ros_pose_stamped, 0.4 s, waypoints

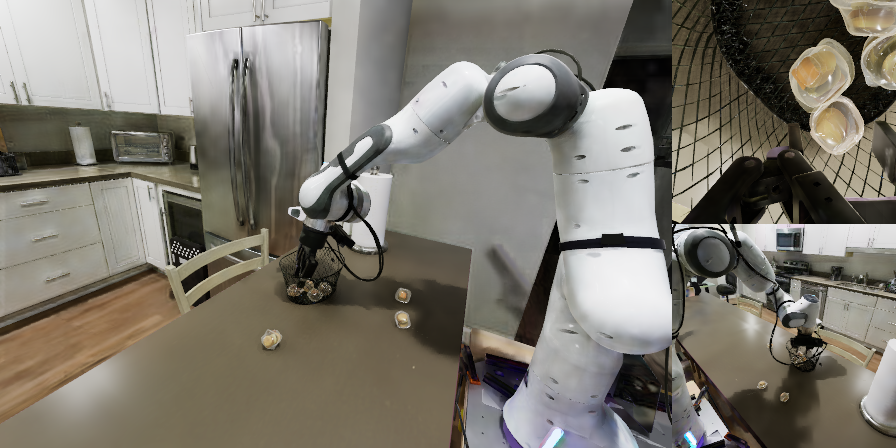R 618 -48 51, 20 19 -96, -68 73 1, 49. Camera 224 558 483, 40 -85 -33, -89 -45 7
pose: {position: {x: 0.6180, y: -0.0475, z: 0.0506}, orientation: {x: -0.364, y: 0.921, z: 0.054, w: 0.129}}
gripper: {position: 0.0490}

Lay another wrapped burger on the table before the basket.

pose: {position: {x: 0.6213, y: -0.0385, z: 0.0209}, orientation: {x: -0.361, y: 0.922, z: 0.053, w: 0.129}}
gripper: {position: 0.0487}
